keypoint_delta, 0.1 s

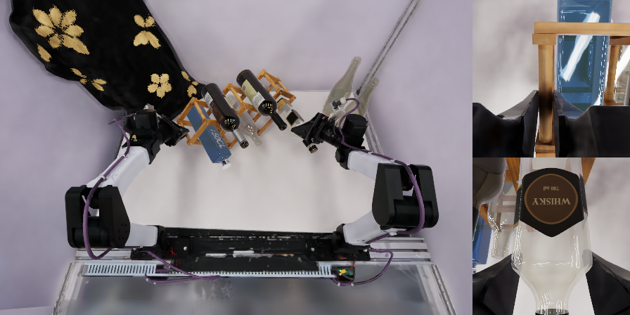R 215 696 511, -65 23 73, 63 70 34, 65. L -222 695 512, 23 58 78, 63 -70 33, 12. Camera 854, -3 87 49, 100 3 0

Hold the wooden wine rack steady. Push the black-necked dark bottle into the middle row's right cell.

R490499520528529516476471487 L500500500492509496508491504
